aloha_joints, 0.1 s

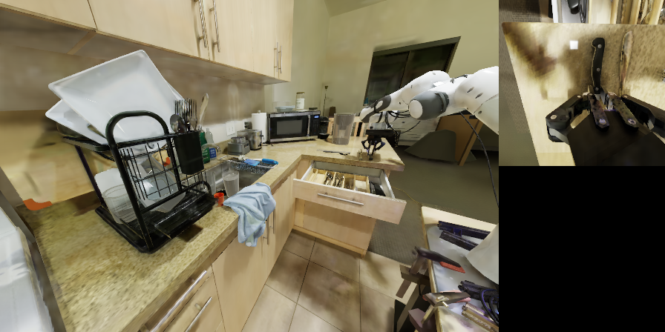R joints -46 55 -23 -62 21 113 14, 393 -664 21, 1 0 -100, 99 15 1, 19. Camera 327 672 382, 63 -69 -36, -75 -66 -5
[-0.800, 0.954, -0.402, -1.083, 0.362, 1.969, 0.250, 0.22]

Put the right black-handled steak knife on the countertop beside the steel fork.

[-0.793, 0.945, -0.409, -1.091, 0.358, 1.971, 0.259, 0.00]
